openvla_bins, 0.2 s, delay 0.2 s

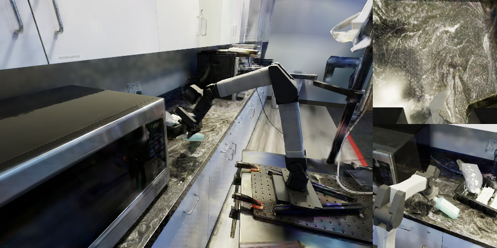R 5 53 852, -54 77 34, -67 -64 39, 22. Camera 500, -1 -91 -41

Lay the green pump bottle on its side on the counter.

129 139 133 143 130 121 0
